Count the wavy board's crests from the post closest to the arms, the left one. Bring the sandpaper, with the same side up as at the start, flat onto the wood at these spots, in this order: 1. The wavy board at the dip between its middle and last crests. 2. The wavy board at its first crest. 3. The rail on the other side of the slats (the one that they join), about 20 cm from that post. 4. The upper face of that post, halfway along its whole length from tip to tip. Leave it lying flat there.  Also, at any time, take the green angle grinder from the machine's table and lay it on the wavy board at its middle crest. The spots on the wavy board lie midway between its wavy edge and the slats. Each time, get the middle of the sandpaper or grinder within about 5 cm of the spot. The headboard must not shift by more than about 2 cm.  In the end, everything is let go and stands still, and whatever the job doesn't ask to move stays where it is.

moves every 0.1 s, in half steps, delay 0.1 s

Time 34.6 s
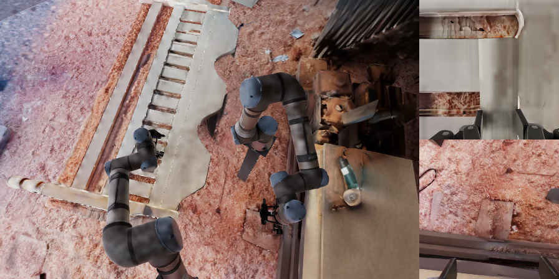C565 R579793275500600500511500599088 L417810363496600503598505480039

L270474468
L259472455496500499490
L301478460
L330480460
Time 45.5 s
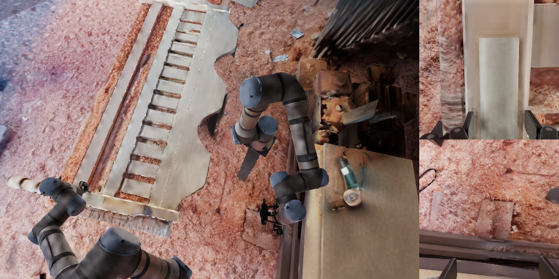C565 R579793275500600500511500599088 L336813306500600503520497598067

L500464500500500500513
L500454500500500500508
L500450500
L500450500
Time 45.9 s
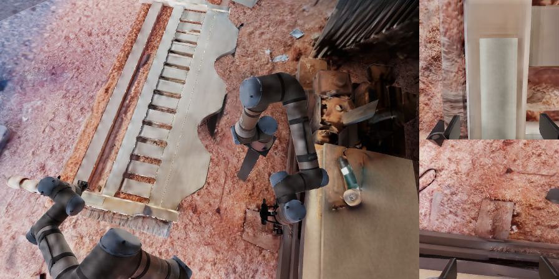C565 R579793275500600500511500599088 L336810306500600503520497598086

L500448500
L500446500
L498446499
L498446499
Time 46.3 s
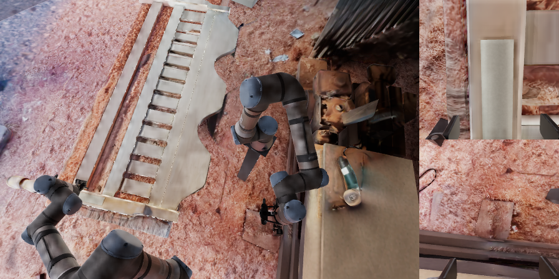C565 R579793275500600500511500599088 L336804306500600503520497598087

L498458499
L498470499
L498480499
L498488499
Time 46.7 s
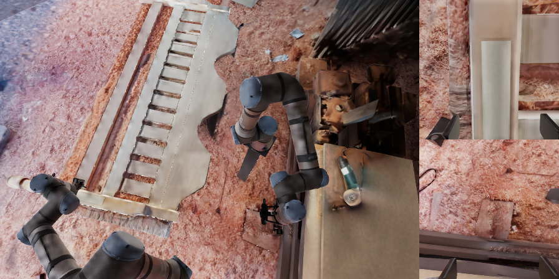C565 R579793275500600500511500599088 L336799305500600503520497598087

L497492501
L497496501
hold
hold
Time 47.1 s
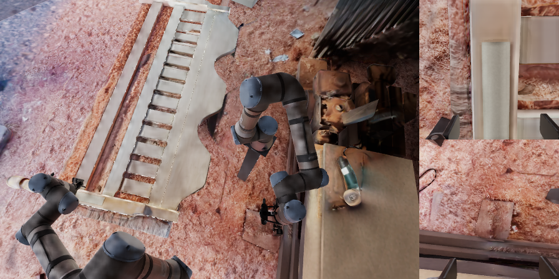C565 R579793275500600500511500599088 L336798305500600503520497598087

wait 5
L503504499
L503504499
R511502498500496500500 L503502499
R540508493500488500500
R588516486500472500500
R647528479500454500500
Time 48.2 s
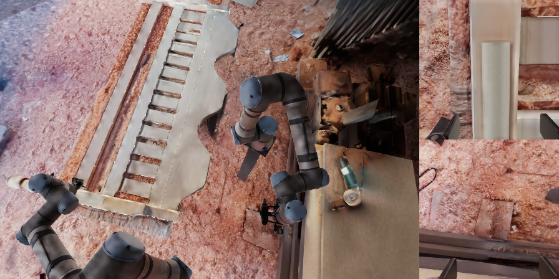C565 R581794275500600500509500600088 L336798305500600503520497598087

R710540482500436500500
R767550494500418500500
R722542500500432500500
R757550520500422500500
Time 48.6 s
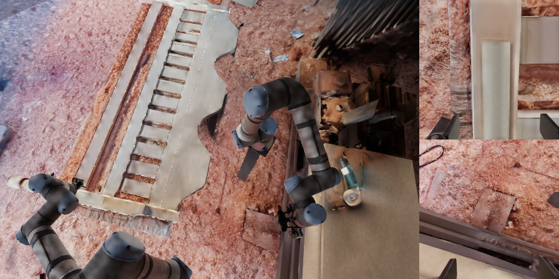C565 R603798273500600500485500599088 L336798305500600503520497598087

R790558547500412500500
R736548545500428500500
R775556577500414500500
R702542563500436500500
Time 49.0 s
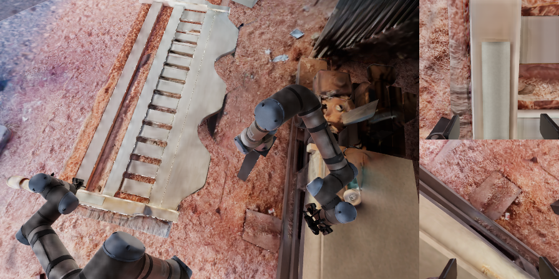C565 R634804277499600500454499589088 L336798305500600503520497598087

R741552599500422500500
R683540579500442500500
R723552620501426498500
R750562659501414498500
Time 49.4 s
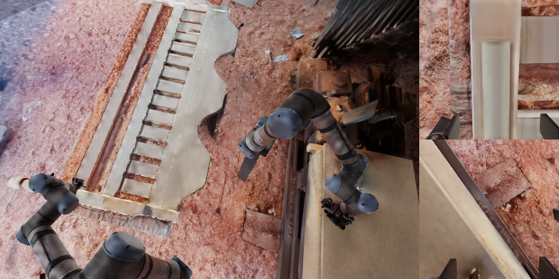C565 R658809285499600500432499573088 L336798305500600503520497598087

R704552638501430498500
R716558670500422500500
R654542630498442499500
R663548657498436499500
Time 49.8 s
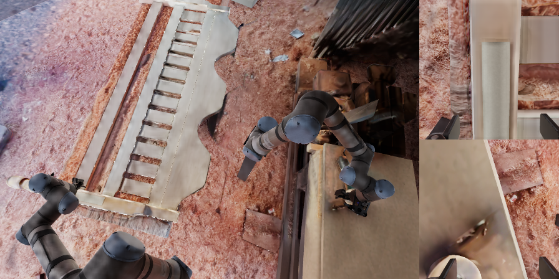C565 R687816303500600501411499546088 L336798305500600503520497598087

R661550675498432499500
R656552689500430500500
R637548678500436500500
R602538643500450500500
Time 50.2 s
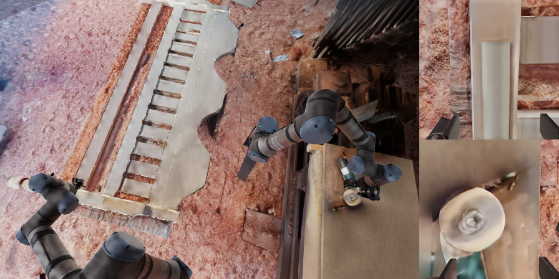C565 R704821320500600500403500524088 L336798305500600503520497598087

R568526597500468500500
R538516559500482500500
R521508530500490500500
R510504514
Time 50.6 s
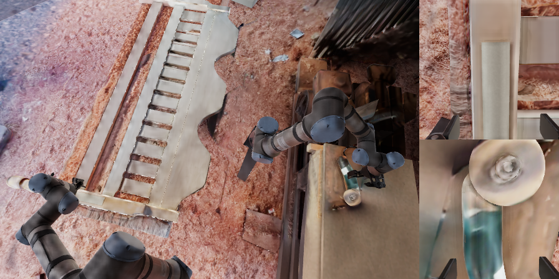C565 R716826337500600500400500504088 L336798305500600503520497598087

R506502506
R503502502
hold
hold
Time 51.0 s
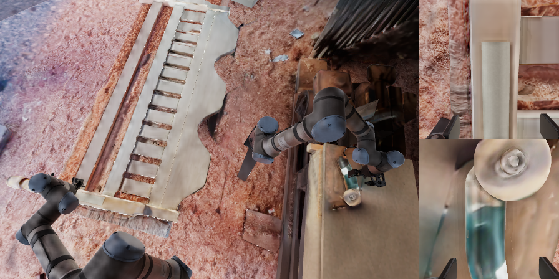C565 R717826338500600500400500502088 L336798305500600503520497598087

hold
R509546497
R520630494
R522672493
R516652494
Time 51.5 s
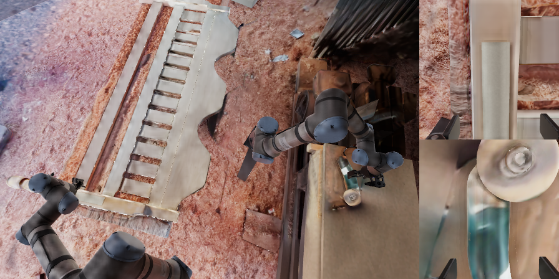C565 R718832338500600500400500502088 L336798305500600503520497598087

R508610496
R502562497
R498532496
R497512498
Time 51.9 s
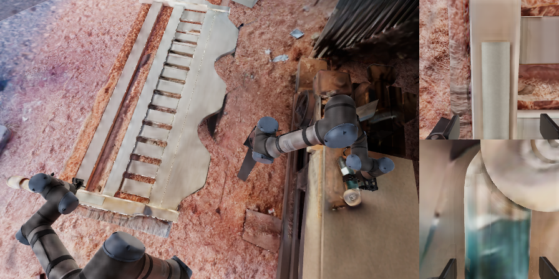C565 R720847338500600500400500502088 L336798305500600503520497598087

hold
R498492499
R498488499
R500488500
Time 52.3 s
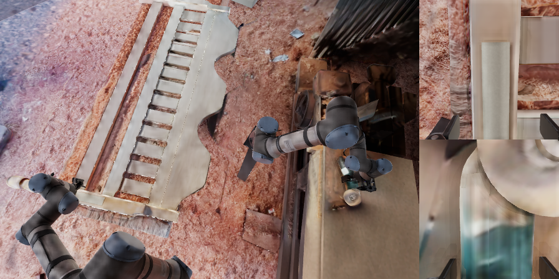C565 R720850337500600500400500502088 L336798305500600503520497598087

R500488500
R502490501
R502494501
hold
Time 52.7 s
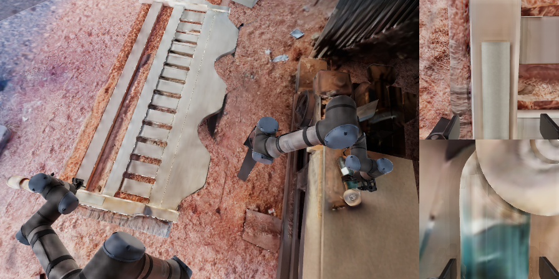C565 R719848337500600500400500502088 L336798305500600503520497598087

hold
hold
R502504501500500500460
R501504498500500500460
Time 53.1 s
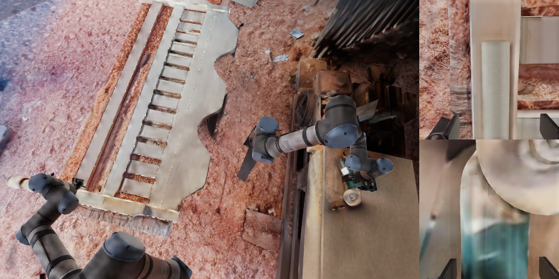C565 R720848337500600500400500502088 L336798305500600503520497598087

R501504498500500500460
hold
R500502500500500500460
R500502500500500500460
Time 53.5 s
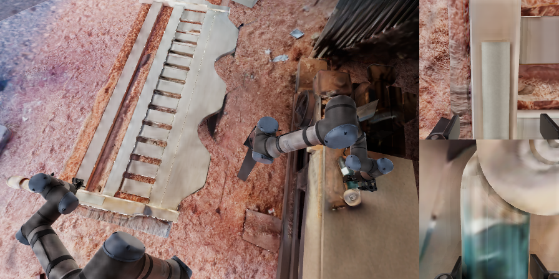C565 R720848337500600500400500502072 L336798305500600503520497598087

R500490500500500500460
R500478500
R500466500
R500456500
R503446499
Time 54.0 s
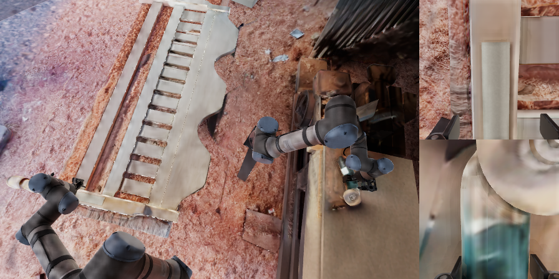C565 R719847337499600500400499502072 L336798305500600503520497598087

R503446499
R503456499
R503468499
R503478499
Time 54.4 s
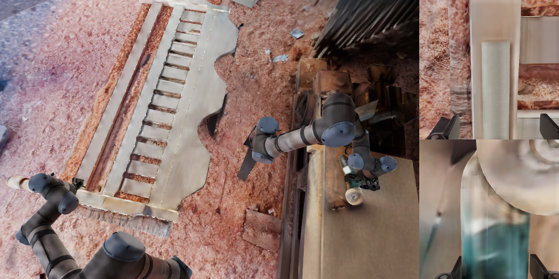C565 R719842337499600500400499502072 L336798305500600503520497598087

R503486499
R503490499
R503492499
R503494499
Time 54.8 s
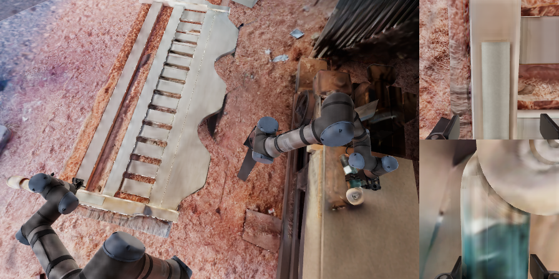C565 R719840337499600500400499502072 L336798305500600503520497598087

hold
hold
hold
hold
